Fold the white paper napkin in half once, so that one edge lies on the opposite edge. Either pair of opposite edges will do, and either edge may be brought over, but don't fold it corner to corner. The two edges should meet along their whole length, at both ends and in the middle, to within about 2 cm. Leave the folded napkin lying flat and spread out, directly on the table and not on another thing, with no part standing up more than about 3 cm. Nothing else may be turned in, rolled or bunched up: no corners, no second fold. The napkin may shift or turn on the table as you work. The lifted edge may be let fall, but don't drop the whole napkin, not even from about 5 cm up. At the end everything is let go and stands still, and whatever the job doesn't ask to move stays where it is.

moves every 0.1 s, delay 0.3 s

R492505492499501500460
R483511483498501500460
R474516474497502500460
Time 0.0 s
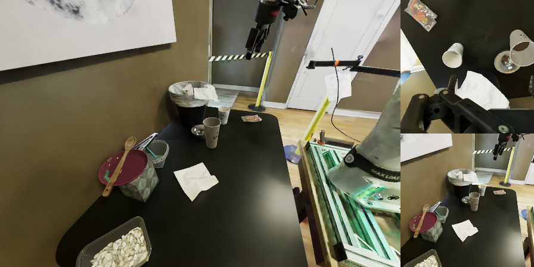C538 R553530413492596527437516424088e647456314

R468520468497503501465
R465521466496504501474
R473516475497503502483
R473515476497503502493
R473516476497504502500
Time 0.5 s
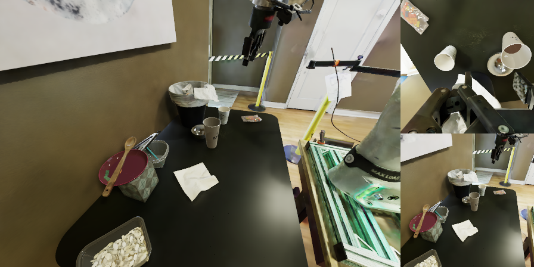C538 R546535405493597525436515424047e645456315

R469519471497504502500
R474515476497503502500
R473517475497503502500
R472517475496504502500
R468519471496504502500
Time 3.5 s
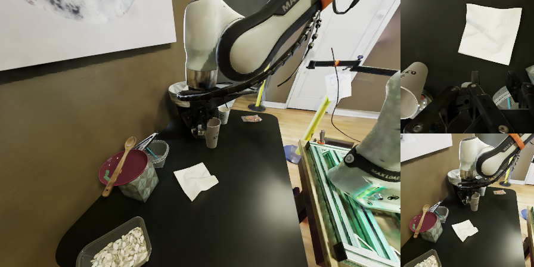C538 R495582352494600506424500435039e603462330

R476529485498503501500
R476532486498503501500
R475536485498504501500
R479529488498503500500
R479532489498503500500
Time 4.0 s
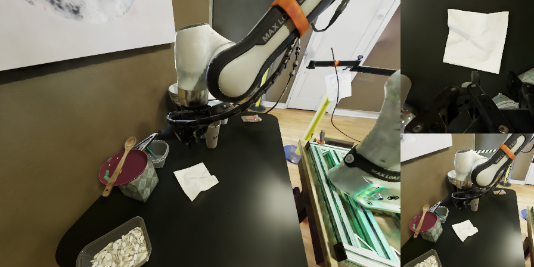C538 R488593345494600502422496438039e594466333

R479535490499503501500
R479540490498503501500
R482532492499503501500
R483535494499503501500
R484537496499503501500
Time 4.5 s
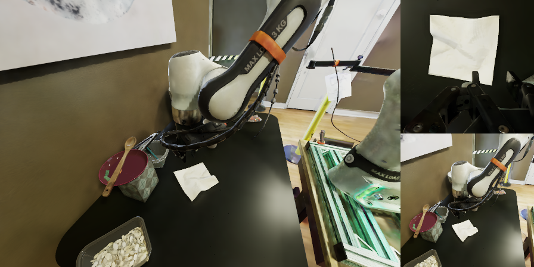C538 R483606340494600498420494440039e584473335

R484541496499503501500
R486534498
R487533499
R488529501501502501500
R489526501
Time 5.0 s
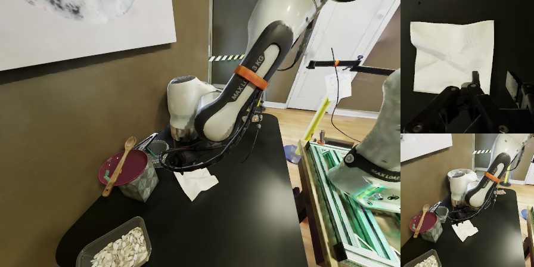C538 R481620337494600495419492443039e576481337

R490523502
R491518502501502501500
R491515503
R492512503
R493510504
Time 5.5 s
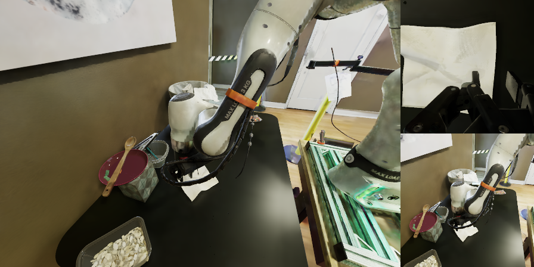C538 R479630336493600494418491444039e571487338

R493510503
R493510503
R493510503
R493507503
R494504503
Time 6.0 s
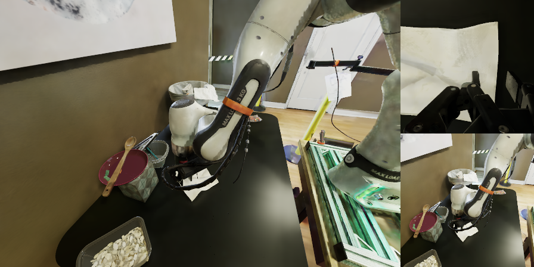C538 R479634336493600493418491444039e569490339

R494502504
R494500504
R494500504
R495500504
R496500503
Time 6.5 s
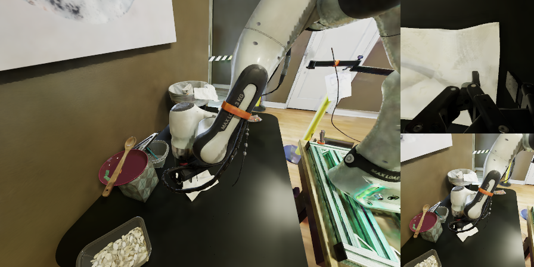C538 R479636335493600493418491444039e568491339

R497501501
hold
hold
hold
hold
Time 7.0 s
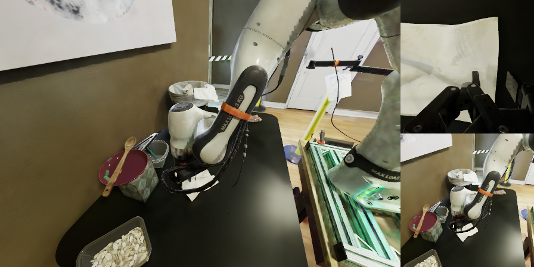C538 R477636336493600495417491445039e567492338

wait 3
R499506502
R498513503500501500500
R497516503
R496519503
R495518502
R495517502
R495515501500501500500
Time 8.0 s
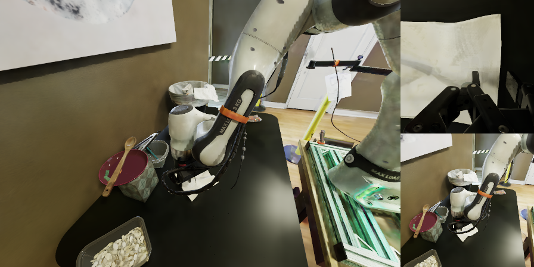C538 R477640337493600495417491445039e566494338

R495514501
R496513501
R497513500
R497511500
R498508500
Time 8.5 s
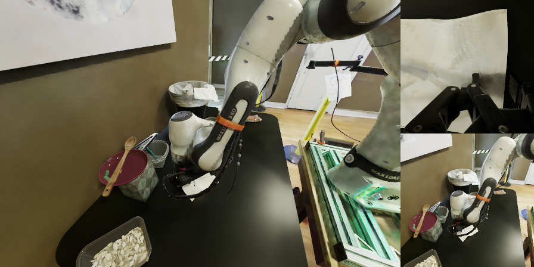C538 R476645338493600495416491446039e563498339

R498508500
R499509500
R499509500
R499509500
R499509500
R500509500
R500509500
R500509499
R500509499500500500460
R500509499500500500460
R500509499500500500463
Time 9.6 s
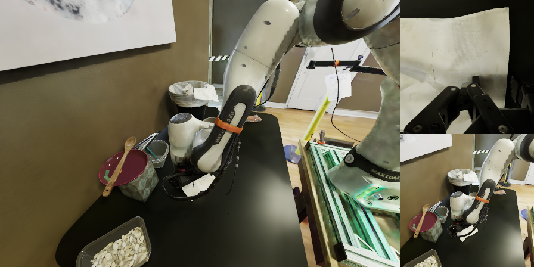C538 R475646338493600495416491446040e563500339

R501510498500500499473
R504510499500501499482
R505509501500501498491
R505509501500501498491
R505509501500500498491
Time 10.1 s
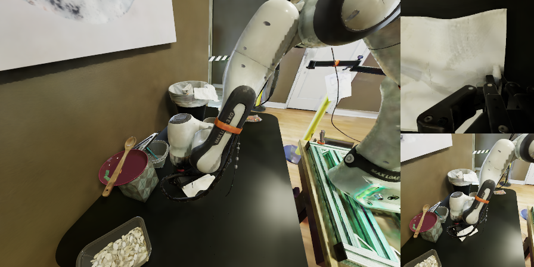C538 R474646338491600496416490446008e562500338

R505509501
R505509501
R505509501
R505509501
R505509501
R505509501
R505509501
R505508501
R500500500500500500491
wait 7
R500496500
R500491500500500498491
R499477499
R498464498501500496491
R497448496502500495491
R497436494502500494491
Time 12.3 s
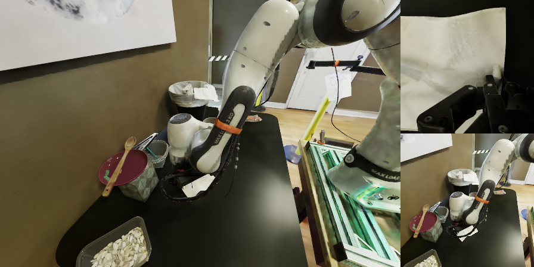C538 R473645338491600496416490446008e563499338

R498429492502500494491
R500428492502501494491
R504431494501501494491
R507434495501501494491
R513440499500501495491
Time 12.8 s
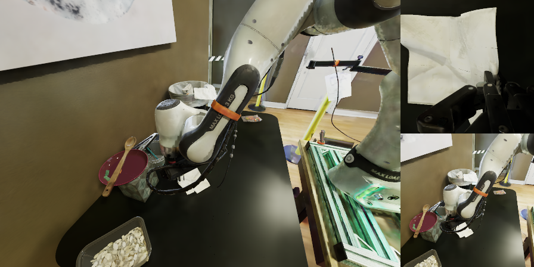C538 R469628337495600499416495446008e567492335

R518445501499501496491
R529456507498500497491
R539465512498500497491
R550480518497500497491
R557490521497499497491
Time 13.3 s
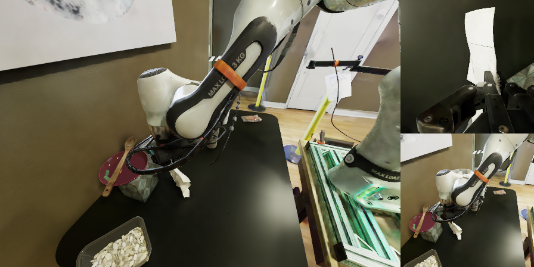C538 R469608338498600502416499446008e573483333

R548494516497498498491
R546500515497498499491
R545504514497498500491
R541504512497498501491
R543506514497498501491
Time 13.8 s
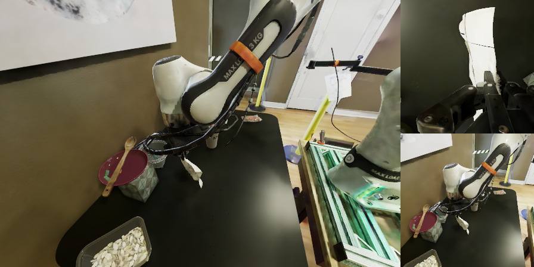C538 R481606346501600503415502448008e580476334

R544508516497498501491
R541506514497498501491
R542508515497498501491
R542510515497498501491
R537508512497498500492
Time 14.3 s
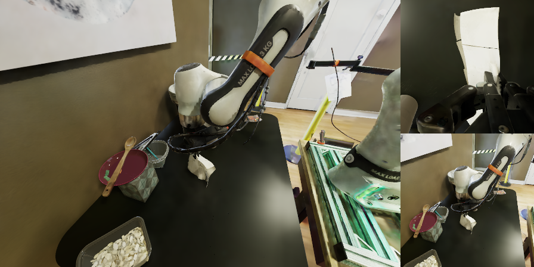C538 R493613353501600503415502448008e584474336

R535512512497498500491
R533515511497498501492
R522520504497497501492
R511524498498498501491
R494526489498498501491
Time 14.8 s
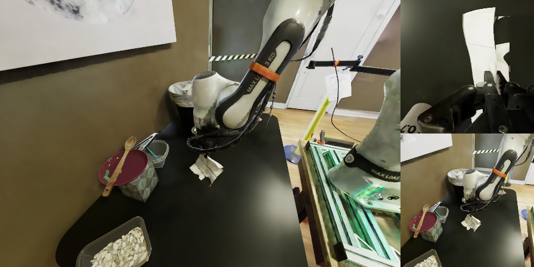C538 R504620359501600502415502448008e584474339

R481526482498498501491
R471526478
R466524477
R472518483
R475517487
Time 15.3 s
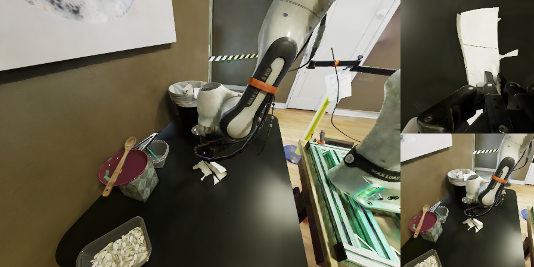C538 R504630356500600501416500446008e580478340

R479515491
R481514493
R485511494
R488510494
R490508495
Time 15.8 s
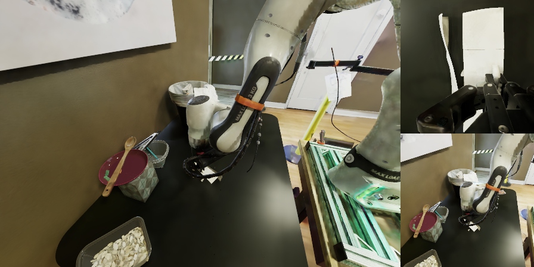C538 R495637350499600500416500446008e572485339

R492506496
R493505497
R493505497
R493505497
R494504497
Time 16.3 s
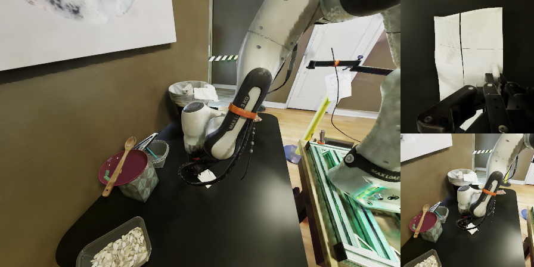C538 R491641348499600500416500446008e569490338

R496502498
R498499499
R499497499
R499496499
R500497499
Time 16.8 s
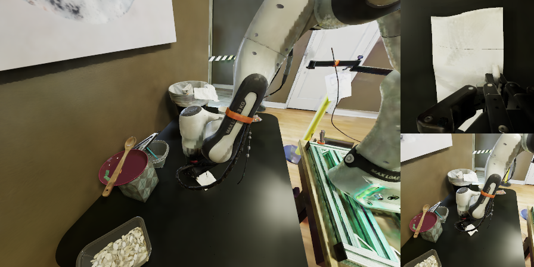C538 R489643347500600500416500446008e567492338

R501497499
R502498499
R502498499
R502498499
R502498499
R502498500
R502498500
R501497500
R501498500
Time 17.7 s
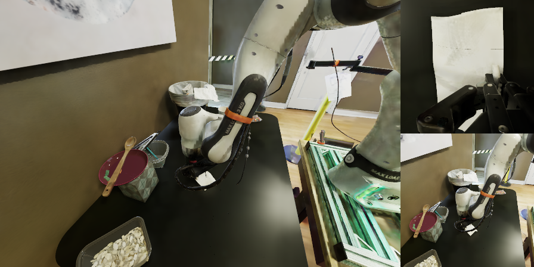C538 R489643347500600500416500446008e567492338

hold
hold
hold
hold
hold
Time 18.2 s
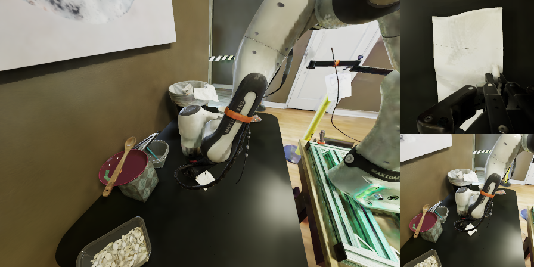C538 R489642347500600500415500447008e567492338

R501499500500499500521
R501498500500499500521
R501493500500499500540
R501488500500499500532
R501475500500499500540
R502464499500499500535
R503451499500499500540
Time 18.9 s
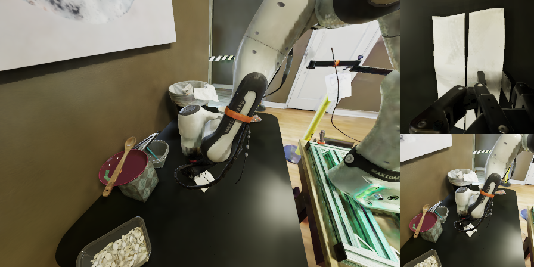C538 R489642347500600500415500447036e568490338

R504443498499499500534
R505444497499499500526
R505449496499499500517
R506462497499498500508
R506474497
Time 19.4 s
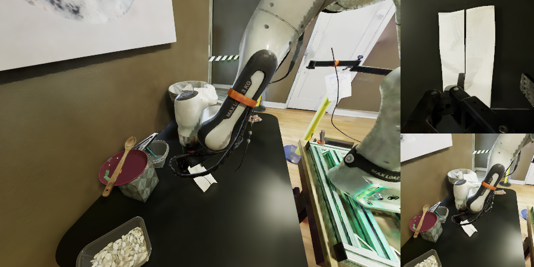C538 R488626348500600501415500447080e574483336

R505487498
R504495499
R502500499
hold
hold
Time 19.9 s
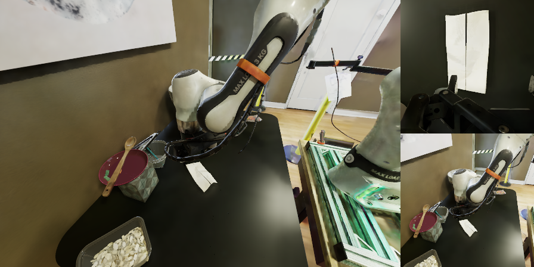C538 R489615347500600501415501447088e580476334

hold
hold
hold
hold
hold
